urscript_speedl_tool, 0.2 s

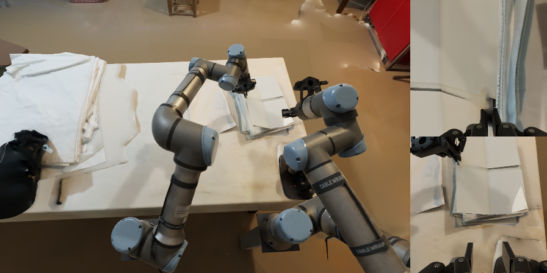R 343 743 499, -5 90 43, 99 0 11, 37. L 226 973 789, 28 96 4, -94 29 -17, 9. Camera 1096, 1 88 47, 100 -1 0

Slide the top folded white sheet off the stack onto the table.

speedl(in_tool([0.000, 0.000, 0.000, 0.00, 0.00, 0.00]), a=5) # right
rq_move(150) # right
speedl(in_tool([0.000, 0.033, 0.099, -0.22, -0.01, 0.00]), a=5) # left
rq_move(255) # left
